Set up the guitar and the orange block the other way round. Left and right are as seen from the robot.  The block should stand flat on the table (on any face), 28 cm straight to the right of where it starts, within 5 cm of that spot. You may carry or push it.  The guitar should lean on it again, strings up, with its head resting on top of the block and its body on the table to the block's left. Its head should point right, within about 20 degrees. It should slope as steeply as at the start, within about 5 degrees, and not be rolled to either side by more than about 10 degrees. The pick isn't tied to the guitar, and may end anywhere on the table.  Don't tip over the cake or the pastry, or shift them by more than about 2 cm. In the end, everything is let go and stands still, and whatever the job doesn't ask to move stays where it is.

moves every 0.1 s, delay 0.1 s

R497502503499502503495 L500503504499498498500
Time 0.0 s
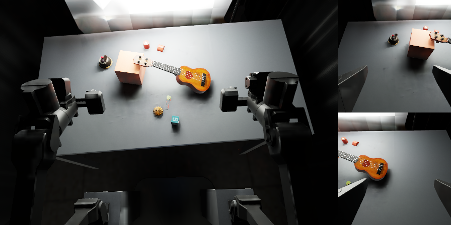C570 R552648324497565576600501504086 L428648324496564576600501504085

R493504506498503507495 L500505508498497496500
R487508512496507514495 L501510516497494490493
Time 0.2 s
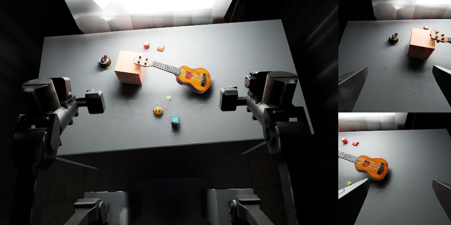C570 R552649325496566575600503502081 L428649325496565576600500505085

R481511516494510519500 L502514522496491486493
R475516522492514525493 L503519529494488482494
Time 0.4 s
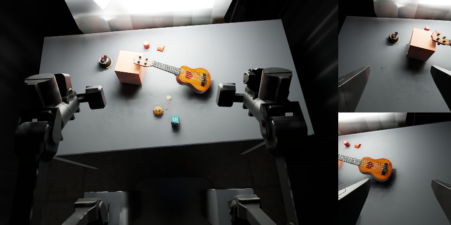C570 R549650328494568573599513496076 L428651328497567574599493510078

R471518525491516529500 L502522534493486480500
R469520527489519531493 L503524537493486479493
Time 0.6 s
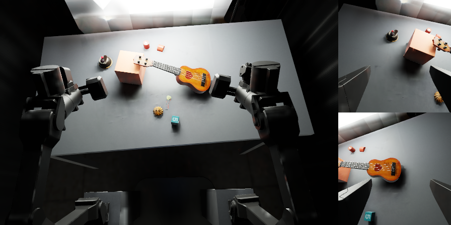C570 R544654332489571570594530484071 L428655334499571571596482520074

R469520528488519530500 L503524537493486478500
R469521527487520529492 L503523536492486478495
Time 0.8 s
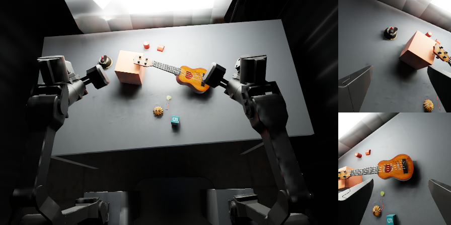C570 R537658338483573566583547469068 L429661341502574567590470531072

R469524527486521527500 L503522536492485478495
R470524527485522526492 L503523536492485478500
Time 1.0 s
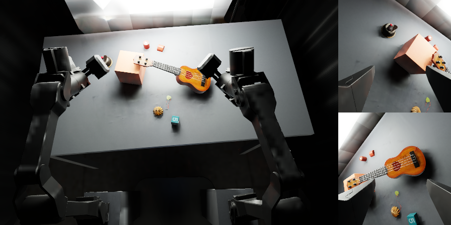C570 R531663343479576561567557452063 L429665349506577563581459542066

R470525527484523526500 L502523537493485478500
R470526527484523524492 L503523537493486478494
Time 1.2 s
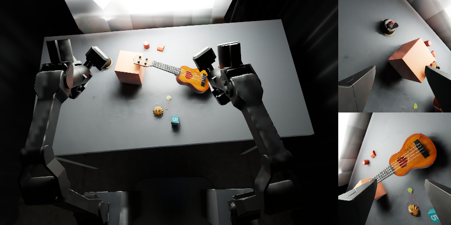C570 R525668348475578557547561436058 L430670356511580560569451554065

R470526527484523523500 L503523537493486479494
R470528527483524522493 L503523536492486479493
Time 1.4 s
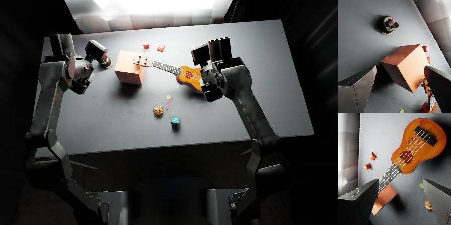C570 R519674354472580552526559423053 L430675363516580557555445563059

R470529526482525521500 L503523536492486478500
R474526523484522518500 L503520532494487481500
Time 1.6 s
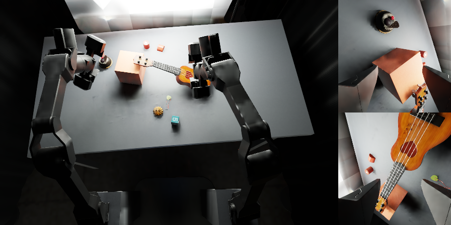C570 R513680359469582548503551414050 L431680371522581555540442571057

R477522519486518515500 L502517527495489484500
R485515514490512510500 L502511519496492489500
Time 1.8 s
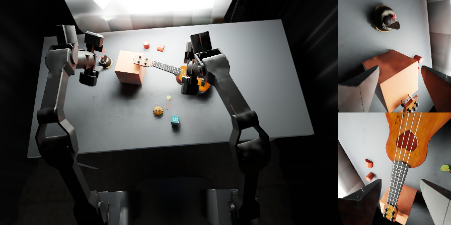C570 R508686364466584543484540410050 L431685377526580553525441577055

R490510509493509507500 L501507512497495492500
R496505504497504503500 L500503505499498496500
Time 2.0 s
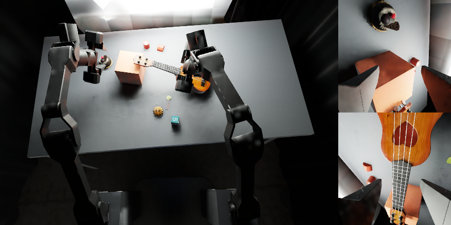C570 R506689366465584541474533409050 L432687380529580553517442579055

R498501501 L500501502
hold
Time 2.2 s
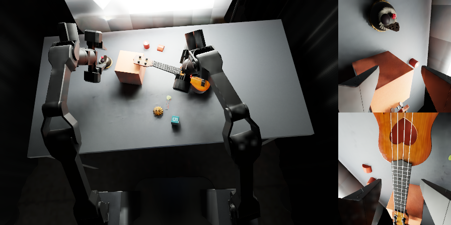C570 R505690367464584540471531409050 L432687381530580553514442580055

R500498501
hold
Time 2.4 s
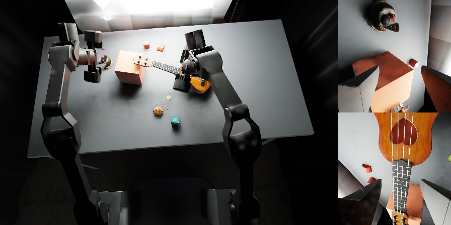C570 R505690367464584540472531409050 L432688381530579553514442580055

hold
hold
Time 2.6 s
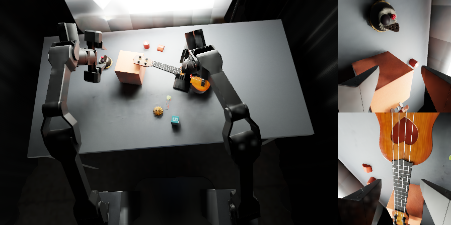C570 R505690367464584540472531409050 L432688381530579553514442580055

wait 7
R498503500 L501504500499500500500
R497506502 L502508499498500500500
R494511505 L504516499496500500500
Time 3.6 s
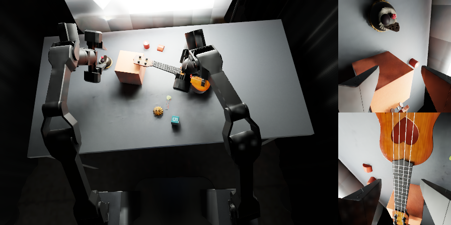C570 R505690367464584540472531409050 L432688381530580552515442580055

R491514506500499501500 L505522499495501500500
R491515508 L507527499494501499500
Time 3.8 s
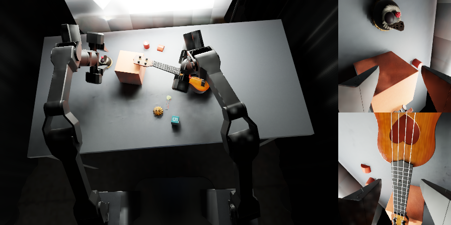C570 R503692368464584540472531409050 L433692381531581550515444582055

R493514508 L507527499494501499500
R494512507 L505521499495500500500
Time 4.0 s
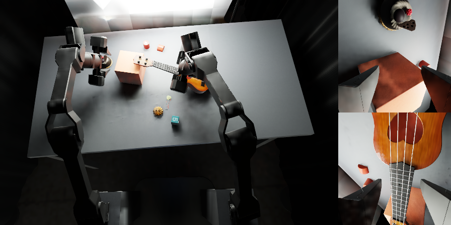C570 R501696369463584539473531409050 L434697380531583546515448584055

R495511506 L504516499496501500500
R496509505 L502507500
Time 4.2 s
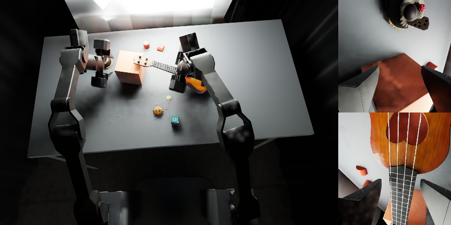C570 R500698370463584539473531409050 L435701380532585543516451586055

R497505503 L501503500
R499501502500500500460
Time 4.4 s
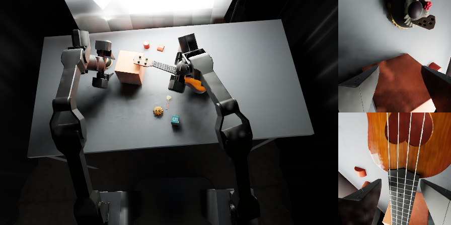C570 R500700371463584539473531409050 L436703380532585542516452586055

R500501501500500500460
R501500501500500500465
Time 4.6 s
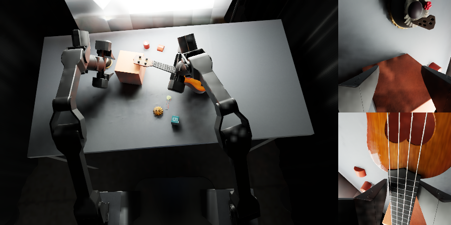C570 R499700371463584539473531409031 L436703380532585542516452586055

R501500500500500500474
R500500500500500500474
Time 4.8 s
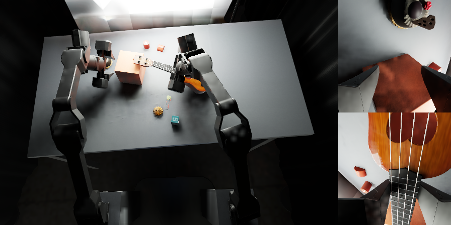C570 R499700372463584539473531409026 L436703380532585542516452586055

R500500500500501500474
hold
hold
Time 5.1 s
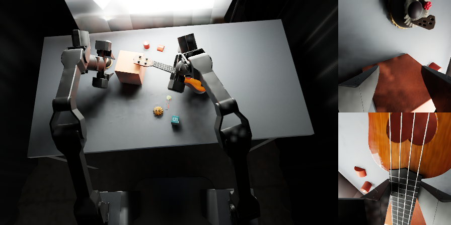C570 R499700372463584540473531409026 L436703380532585542516452586055

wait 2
R500496499
R500491499
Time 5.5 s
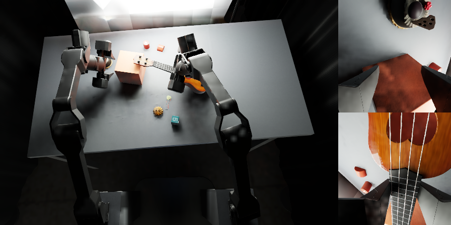C570 R499700371463584540472531409026 L436703380532585542516452586055

R503484494500497499490 L500500499
R506477490501494497490 L501500500
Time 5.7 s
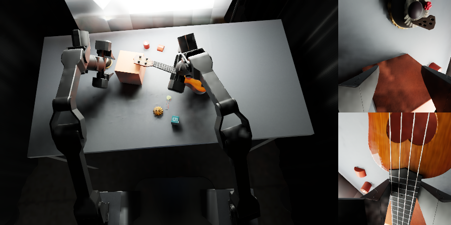C570 R500699371463585539473530409026 L436703380532585542516452586055

R516479481501486494490 L506500499499500499500
R522485474501480492490 L511499498499501498500
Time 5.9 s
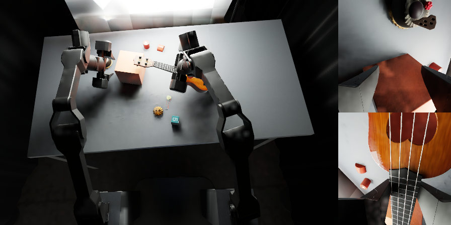C570 R501694368463585537479531407026 L436703380532585541516452586055

R527494469501475490490 L519500497498500497500
R527499468502473489490 L525501496496499497500
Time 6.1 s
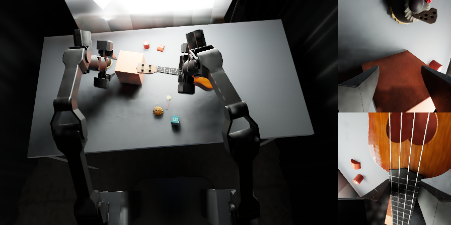C570 R506692363463587532495532405026 L438703379533585541516453587055

R526503469502471490490 L532500495495496497500
R525504470502471491490 L537499495495494497500
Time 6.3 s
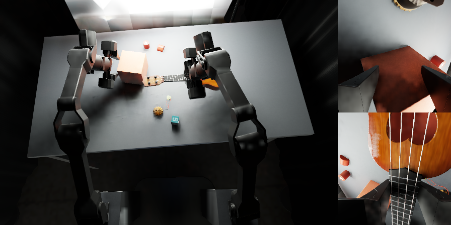C570 R512692356463590525516533407026 L444703378535585539514455588055

R524506471502470492490 L540499496495493496500
R523508472503470492490 L541500497496494495500
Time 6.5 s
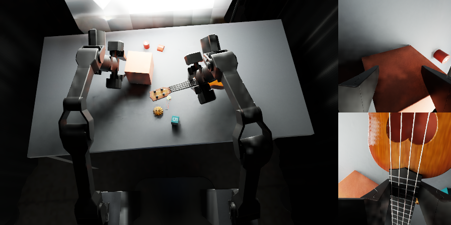C570 R517693350463591518536532412026 L452703377534586537509458590055

R522511473502470493490 L541499499498495494500
R521512473502471494490 L542500499498496493500
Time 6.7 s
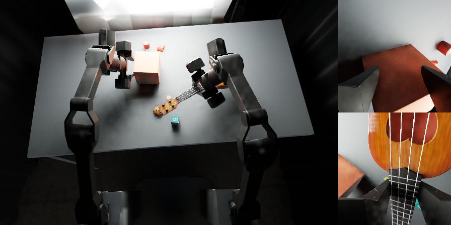C570 R522694344464593512555531423026 L460702377536586537504460591055

R521512473502470496490 L542499500500497495500
R520512473502470497490 L541499500501497496500
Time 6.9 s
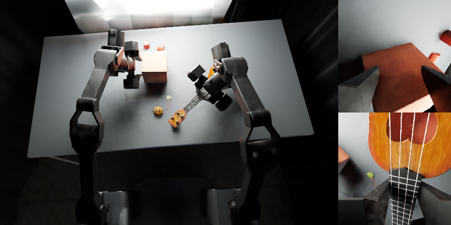C570 R526697339465594505571530436026 L468702377538585537499460592055

R520512474502470498490 L542500501502498497500
R520513474501469498490 L541499502503498498500
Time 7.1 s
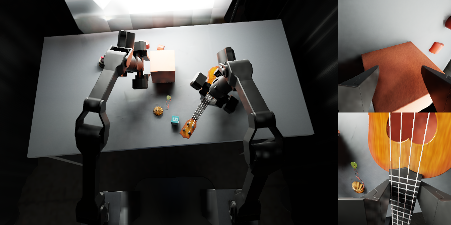C570 R530699333466594499583530453026 L477702377539583539497459591055

R520513473501469499490 L542499502505500499500
R520512473501469500490 L541499502506500499500
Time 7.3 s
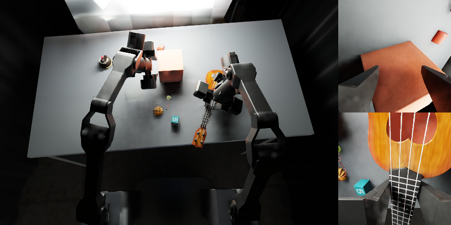C570 R534701328467594492591530472026 L485702377540582541496457590055

R519511473501471502490 L542499502508501499500
R519509474501472503490 L541499502509502499500
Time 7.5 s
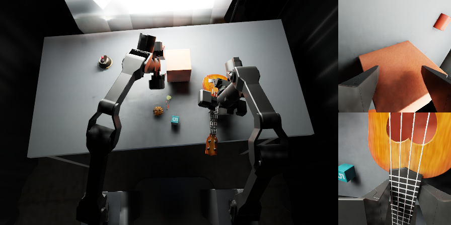C570 R538704322468594486595531492026 L493702378540580545496453588055

R514506481501479502490 L538499501509503499500
R510504487501486502490 L535500501508503500500
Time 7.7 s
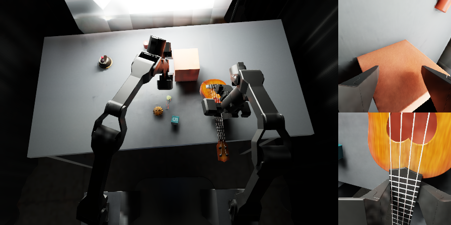C570 R541705317469593481594534509026 L502702378542576549498447585055

R504501494500494501490 L524499501506502500500
L515498500504501501500
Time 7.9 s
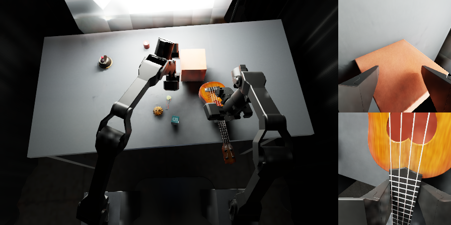C570 R543706315469593479592535516026 L508702378543574552500443582055

L501490498503499501500
L492483496
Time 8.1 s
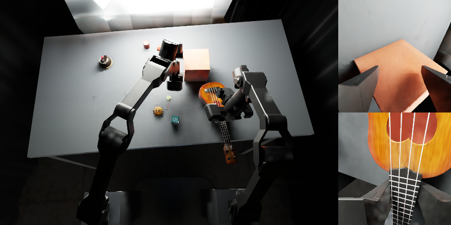C570 R543706315469593478592535517026 L510702378543573553500441581055

L485474494501499501500
L480469493
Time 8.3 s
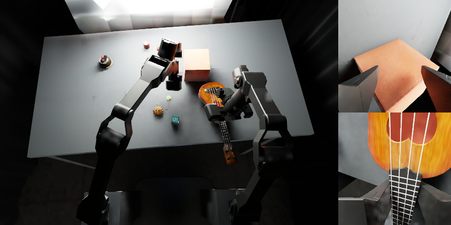C570 R543706315469593478592535517026 L508698377542572555500440580055

L484477493501500501500
L488484496
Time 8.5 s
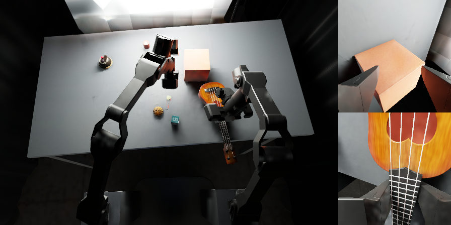C570 R543706315469593478592535517026 L504692376541572555500439579055

L495494497
L499498499
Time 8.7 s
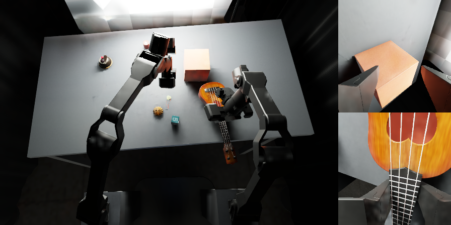C570 R543706315469593478592535517026 L502689376541572556500439579055

hold
hold
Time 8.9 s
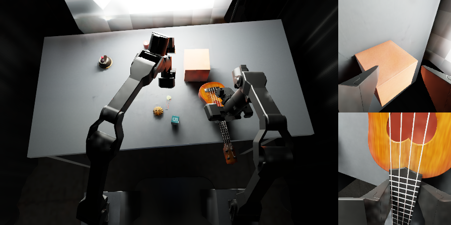C570 R543706315469593478592535517026 L502689375541572556500439579055

hold
hold
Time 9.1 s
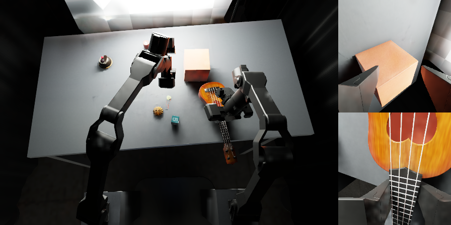C570 R543706315469593478592535517026 L502689375541572556500439579055

R500504500
R500508500501499499490
R499514498
R499517499501500499490
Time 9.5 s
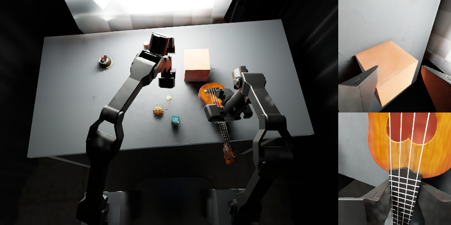C570 R543708315470593478592534518026 L502689375541572556500439579055

R500513499
R501508500
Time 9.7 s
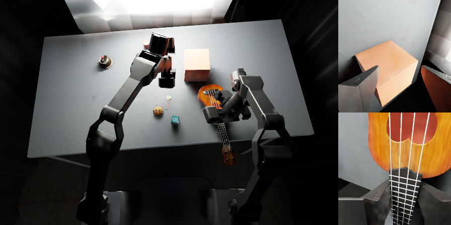C570 R543711315470593479592534518026 L502689375541572556500439579055

R500503500
hold
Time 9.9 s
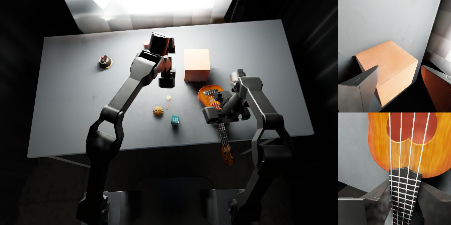C570 R543712315470593480592533518026 L502689375541572556500439579055

hold
hold
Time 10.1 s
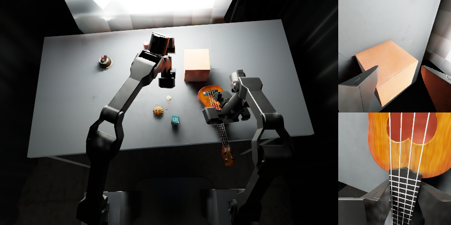C570 R543712315470593479592533518026 L502689375541572556500439579055

hold
R500500500499499499521 L500500499
R500500500499500500521 L500500499
R501498501500500500519 L507500489500506503500
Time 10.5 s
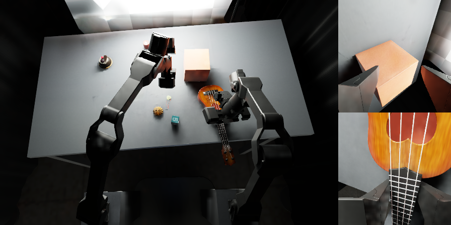C570 R543712315471593479593533518036 L502689375541572556500439579055

R501496500 L514500478501511506500
R505487502 L525502461501520509500
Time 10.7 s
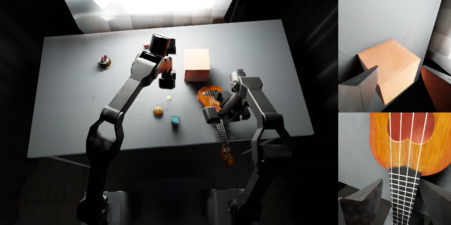C570 R543712315471593479593533518045 L504689373542573554505439579055

R508478505 L533504450501527511500
R518469506505503497505 L536507444501530512500
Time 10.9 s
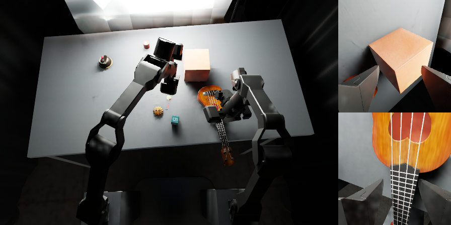C570 R544709315470593479593533518045 L509689364545576548521439577055

R527465506510507495505 L536509443502531512500
R540462506517512492507 L536512443502532511495
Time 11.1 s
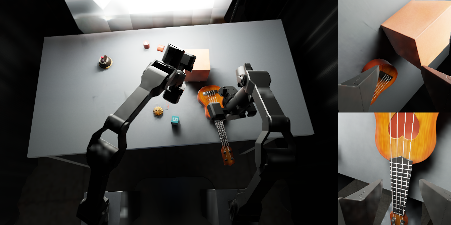C570 R548702316472595484594531517049 L517690353548579538542441569055

R549462506522515490500 L536514443502533509495
R554461504525517488507 L535516444502532508500
